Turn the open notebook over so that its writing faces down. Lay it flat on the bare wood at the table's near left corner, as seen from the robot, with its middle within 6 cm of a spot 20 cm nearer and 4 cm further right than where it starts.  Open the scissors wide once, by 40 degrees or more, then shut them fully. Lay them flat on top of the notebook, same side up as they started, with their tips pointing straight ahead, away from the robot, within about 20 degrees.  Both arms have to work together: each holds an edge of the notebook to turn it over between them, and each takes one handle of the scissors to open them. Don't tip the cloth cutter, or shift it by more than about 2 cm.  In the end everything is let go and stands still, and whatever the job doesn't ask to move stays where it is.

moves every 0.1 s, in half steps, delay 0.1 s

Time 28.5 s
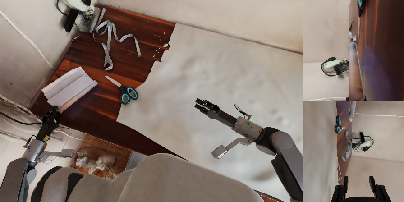C569 R543653306420515557485401505044e618637192 L398676309523512597497599488026e412624187

L501516502
L501516502
L499516504
L501512504500498500490
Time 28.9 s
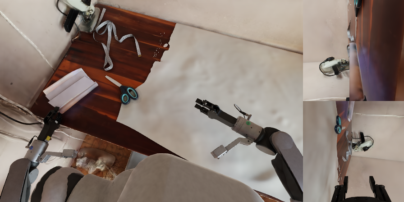C569 R543653306420515557485401505044e618637192 L397679309523512597497599488026e412626188

L501506502
L502504501
L502504501
L502504501
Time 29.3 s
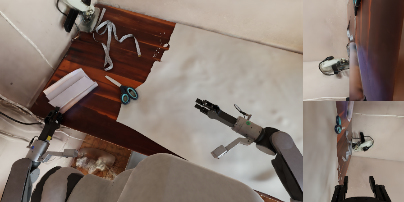C569 R543653306420515557485401505044e618637192 L397680309522512597497599488026e412627188

hold
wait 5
L499500498488500503530
L499502496478500504530
L497500490473502508524
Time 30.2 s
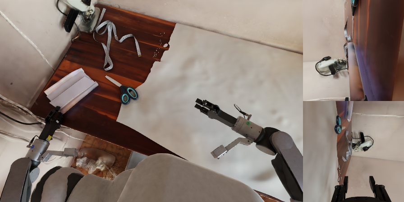C569 R543653306420515557485401505044e618637192 L397681309521518596497598483039e412625187

L499502488467502509507
L496506478463502509500
L496504472463502509500
L495498466465502510500e512466478
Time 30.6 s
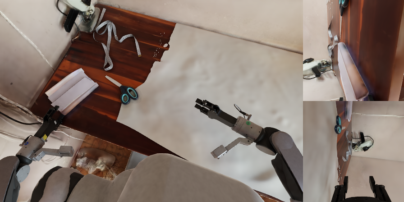C569 R543653306420515557485401505044e618637192 L396682306520541589492591459054e409614185

L495496462465502510500e519476478
L491476469469500509500
L494462473469502509500
L503456482471506508500e495460497
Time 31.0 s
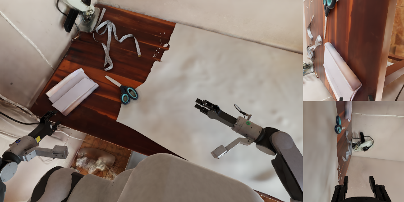C569 R543653306420515557485401505044e618637192 L395680299517563575487577438054e410606182

L512454492473508506500e493476504
L532462510481516499490
L547482518482524495490
L559496523483528492494e455514546
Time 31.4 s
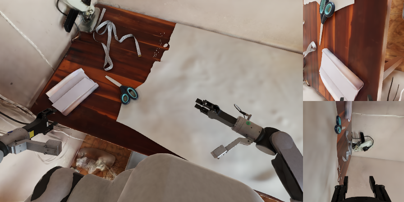C569 R543653306420515557485401505044e618637192 L400673299522576561481565426049e406600185

L560502527485528492500e458530549
L564498534490528493500
L563500532490532495500
L564502527489534497500e459528568
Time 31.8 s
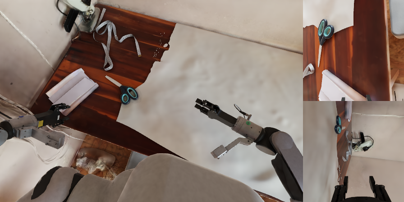C569 R543653306420515557485401505044e618637192 L412673304538580546470558424045e397602196

L562504526489532499500e465538568
L566498535493532498479
L563502532492534500479
L562504528493536504488e474520584
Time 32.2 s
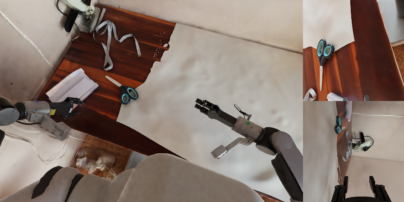C569 R543653306420515557485401505044e618637192 L425674309547583530453553429032e389606211

L562506526494534508500e479522587
L566500533496534507500
L565502529495536510500
L560506527494536516500
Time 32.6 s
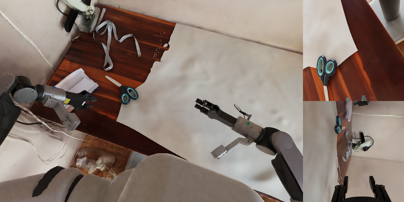C569 R543653306420515557485401505044e618637192 L438675315548586514434546440025e384606230

L557506525495536518500
L555504526495534518500
L551504525493532521500
L548506524494530523500
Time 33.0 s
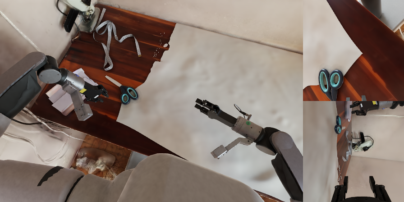C569 R543653306420515557485401505044e618637192 L449676320538592500416535457025e385600252

L543506521495528524500
L526504511496518516500
L524504510496516514500
L522506510494516516500
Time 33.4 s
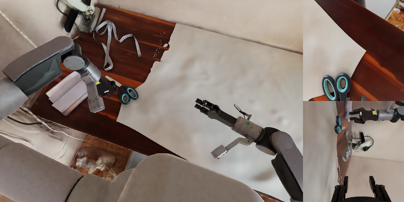C569 R543653306420515557485401505044e618637192 L456676324525597492407521471025e391594270

L526504511496516516500
L514504504499510511500e527466538
L511504503498508509500e528464534
L509500508499508511500
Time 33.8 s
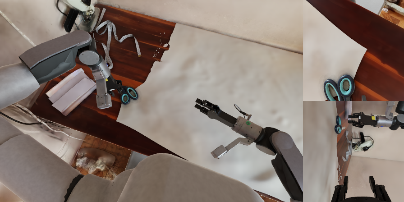C569 R543653306420515557485401505044e618637192 L460678326515598487403512479025e397589280

L513500509498508509500
L512502505496508509500
L512504505496510509500
L512504505496510509500
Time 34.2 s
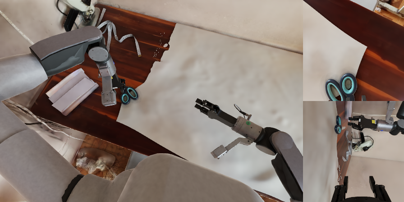C569 R543653306420515557485401505044e618637192 L463677328507599486401505484025e402585286

L507502502498506507500
hold
hold
hold
